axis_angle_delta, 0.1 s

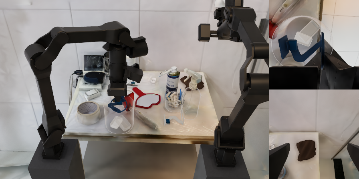R 359 -299 292, 77 1 -63, 1 -100 0, 86. L 128 77 158, -14 1 -99, -99 -8 13, 3. Camera -610 -26 741, 80 5 -59, 6 -100 0

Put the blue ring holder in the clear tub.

right rotation: -0.37 -0.74 -0.57 0.1
left position: 0.0 0.0 -1.2; rotation: 0.99 -0.09 0.06 0.2; gripper: 0.1
